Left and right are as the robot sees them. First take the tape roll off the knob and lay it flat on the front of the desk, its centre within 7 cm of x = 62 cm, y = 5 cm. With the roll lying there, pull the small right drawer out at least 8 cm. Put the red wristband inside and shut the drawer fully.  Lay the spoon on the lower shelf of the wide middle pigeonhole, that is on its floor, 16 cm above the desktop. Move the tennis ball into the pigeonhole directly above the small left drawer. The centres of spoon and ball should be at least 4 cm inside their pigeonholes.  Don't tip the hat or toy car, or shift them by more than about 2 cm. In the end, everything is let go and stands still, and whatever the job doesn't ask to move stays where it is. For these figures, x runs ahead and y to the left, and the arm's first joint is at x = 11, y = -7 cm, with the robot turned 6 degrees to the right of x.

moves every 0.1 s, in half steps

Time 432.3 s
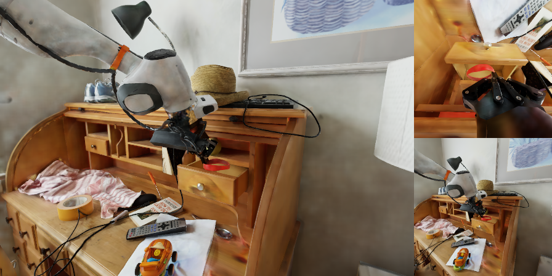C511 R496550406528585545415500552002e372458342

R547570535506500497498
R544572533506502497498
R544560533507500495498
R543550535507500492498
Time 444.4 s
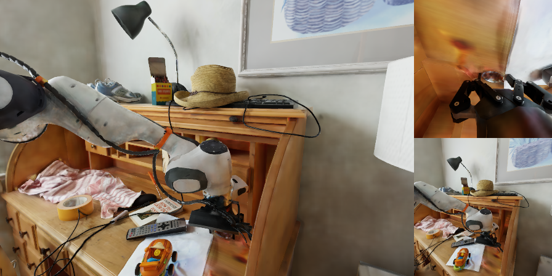C511 R511613400510595530405500532074e398506349

hold
hold
hold
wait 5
R496500498502500501460
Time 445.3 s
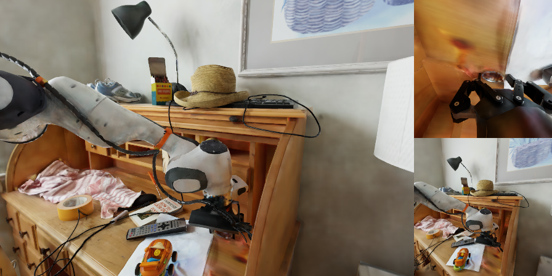C511 R511613400510595530405500532073e398506349

R496500498502500501460
R498500499500500500460
R500506496500500500460
R500506496500500500460
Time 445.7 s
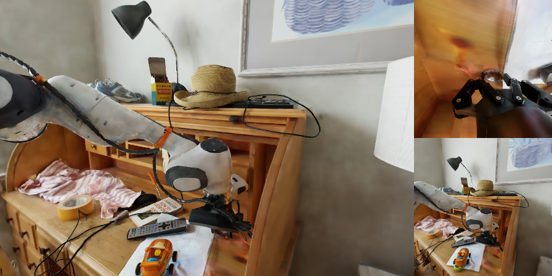C511 R510612400510595531405500532059e398505349

R500506496500500500460
R500506496500500500460
R500506496
R500506496
R500506496
R500506496
R501492489501510498490
R504478484504520497490
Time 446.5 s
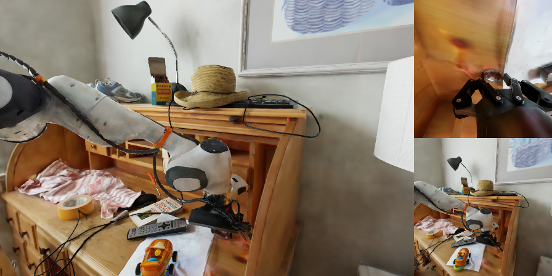C511 R511612400510594531406499534059e398505349

R507458474505532496490
R509438471505540496490
R507424474505540496490
R502416483507538495490
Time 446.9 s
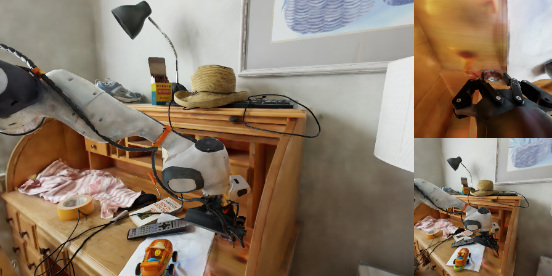C511 R513609394517594530413500550059e397501350

R496428495506526497490
R492444502504514497490
R492460507504508497490
R495468509502504496490
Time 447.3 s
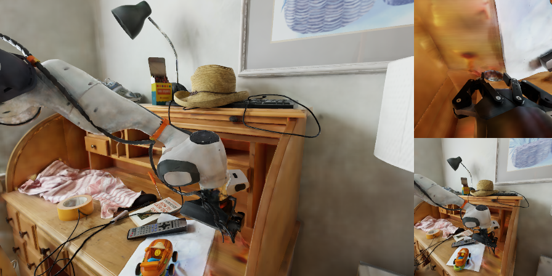C511 R513604393520593530417499556059e395496350

R497470510
R498470512
R498470512
R498478508
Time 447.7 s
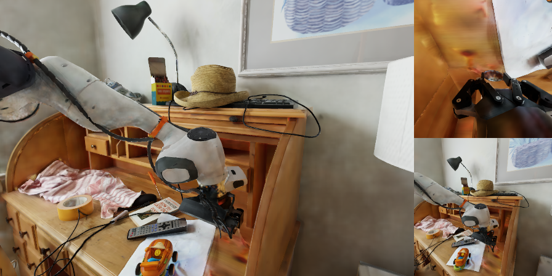C511 R513602394521593530418500557059e394494351

R499488502
hold
R502504496
R503506499
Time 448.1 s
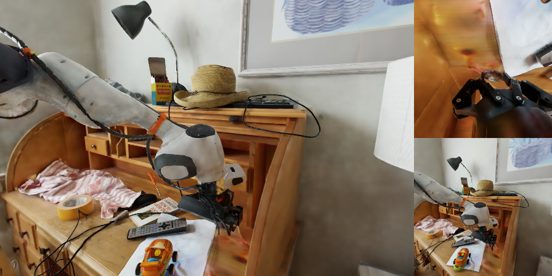C511 R512600394521593530418500557059e393492351

R504504500
R504504502
R504502502
R504502502
R504502502
R504504502
R504504502
R496480482
R490456465
R469432431503500499490
R448410403
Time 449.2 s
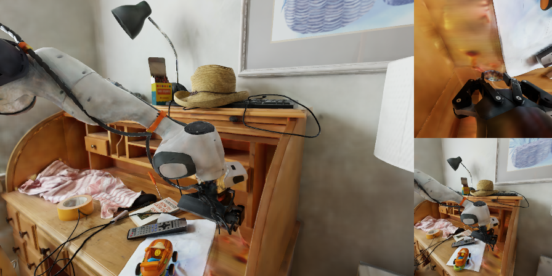C511 R513598391523593530419502558059e393490350

R420406379507502499490
R398410366512502500490
R376422359514502499490
R366432358515502497490
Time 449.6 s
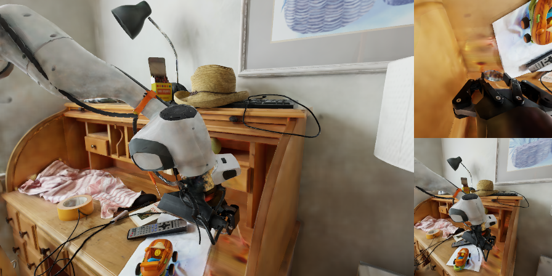C511 R505585369527591531421503561059e385470341

R357438387515502497490
R351440418515502497490
R342440480514504496490
R340442526512504495490
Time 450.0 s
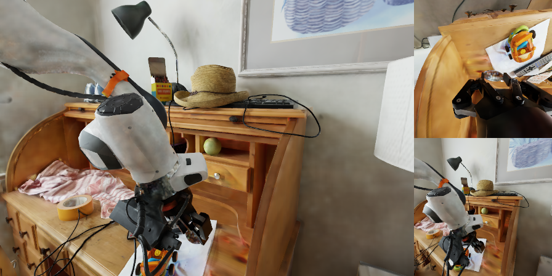C511 R488579356530589534423501564059e375455332

R334446571509504496490
R330450594509506496490
R333454605508508498490
R338454605508510498490
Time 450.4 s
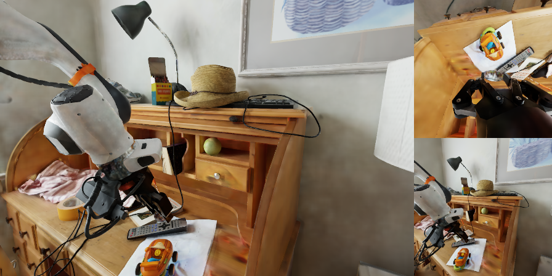C511 R468575368533588536424502565059e363447328

R355456607509508496490
R370460613510508494490
R393466624509506491490
R414472636510504490490
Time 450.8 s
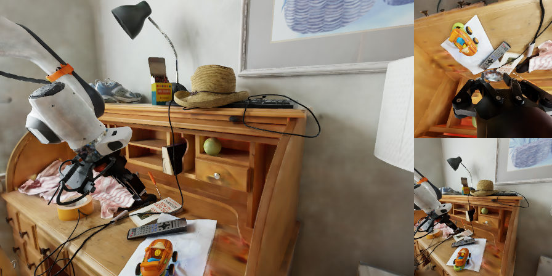C511 R446570390537585538427502568059e352443328

R430478649509504487490
R448482658510500485490
R463488664508500486490
R487496623505500487490
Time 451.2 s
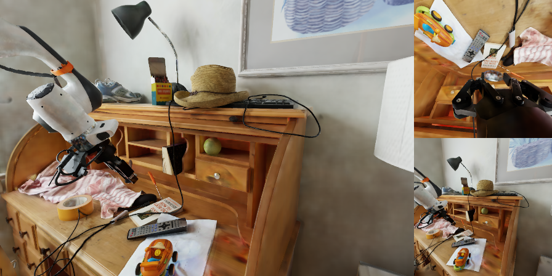C511 R433567412541581542427502568059e348445336

R494500627504500484490e461548609
R499498634506500481490
R499492659508496477490
R512494670512492474490
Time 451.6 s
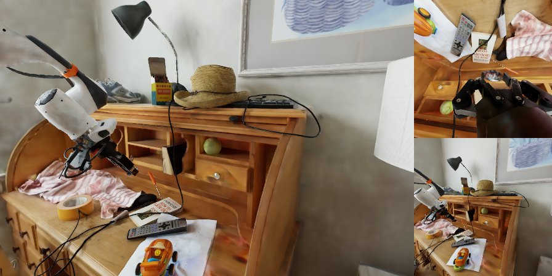C511 R428567429547577544428505569059e341452350

R528500670515490472490
R553506657519490469490e416620629
R572506647521490466490
R576506635517490468490
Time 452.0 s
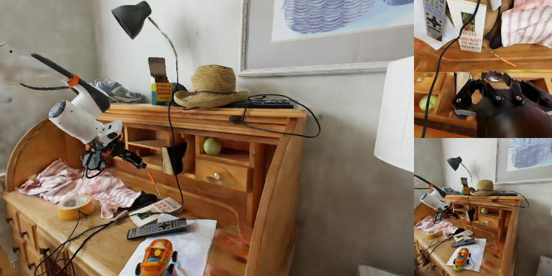C511 R432568449553567552426507567059e330464366

R571504628514490471490
R561504613510490478490
R554500598510492485490
R546496582509494491490
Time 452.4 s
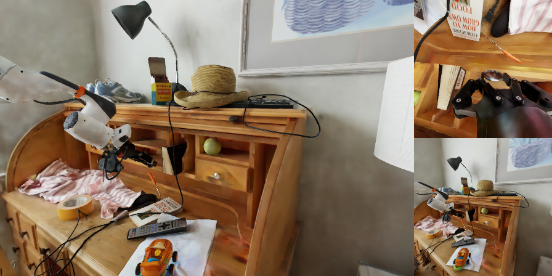C511 R438570461558560555425513565059e327478375

R542494569509496496490
R530492553508496498490
R528492549507496499490
R528492549509494500490
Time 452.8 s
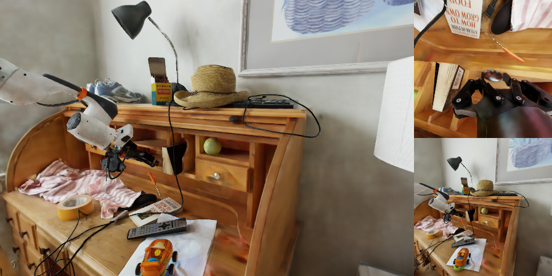C511 R439571463559560554426514566059e328480377

R528492549509494500490e522526514
R528492549510494499490e522526514
R528492549510494499490
R528494549508492498490
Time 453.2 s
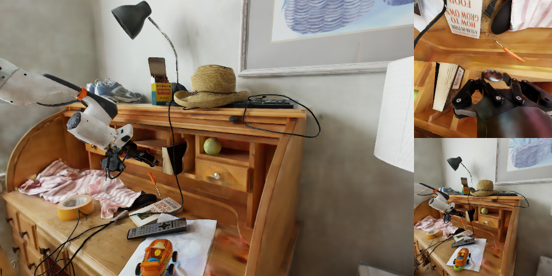C511 R440570463559560554426514566059e328480377

R528494549508492498490
R528494549508492498490
R528494549508492498490
R528494549508492498490
R528494549508492498490
R528494549508492498490
R500500500500500500490
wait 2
R500498504
R499494506
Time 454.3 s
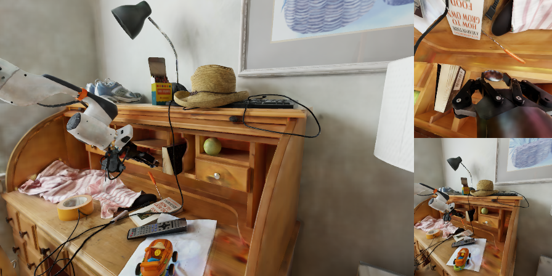C511 R440571462560560553427514566059e328480377

R498494508
R498494508
R499488506
R497482505
R499474506
R499468506
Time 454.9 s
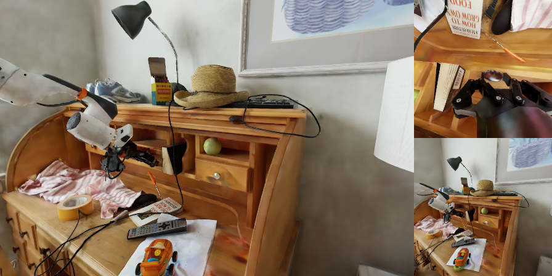C511 R440571462560560553427514566059e328480377

R502468513504496500490
R504470518504494500490
R509480525504492500490
R514488533507492499490
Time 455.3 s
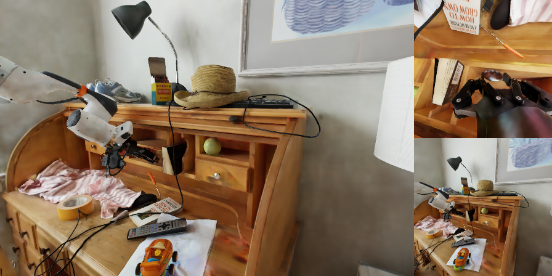C511 R440567464560558555426513566059e328479376

R517498532506492501490
R520508534504492500490
R520514529503494499490
R519520528502494501490
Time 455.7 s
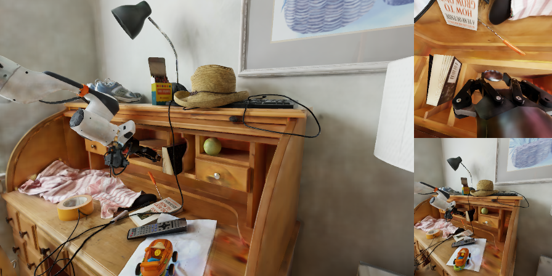C511 R441566467559557557426512566059e329480377

R513518523
R510514519
R510508515
R508506514
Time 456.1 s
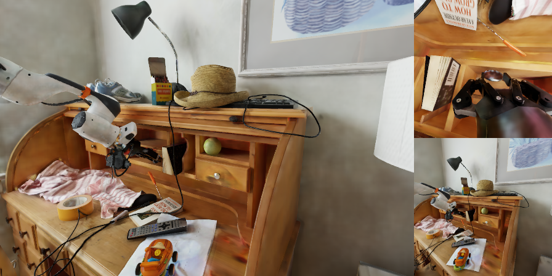C511 R442568468559557557425512565059e330481377

R508506514
R508506511
R505506507
R503504504
